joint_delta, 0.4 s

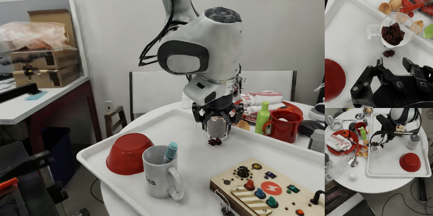R joints -10 48 10 -110 49 171 91, 643 -14 75, 30 23 -93, 61 -79 0, 53. Camera 159 -364 396, 58 72 -39, 76 -65 -6

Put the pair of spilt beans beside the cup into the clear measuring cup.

R507495494495496498503501
